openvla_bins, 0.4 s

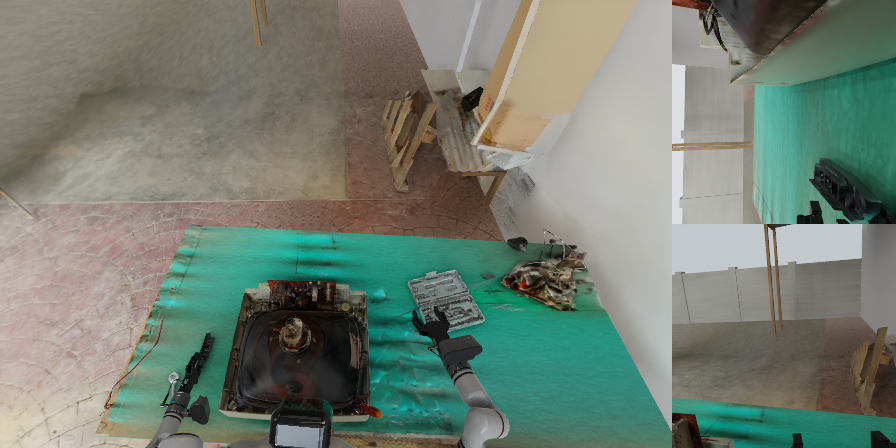R 272 270 1026, -22 -53 82, 98 -13 18, 62. L -502 498 1239, 3 -50 87, -2 87 50, 45. Camera 1310, 2 -65 -76

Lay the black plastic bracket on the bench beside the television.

128 128 128 128 128 128 255 128 129 128 128 128 128 185
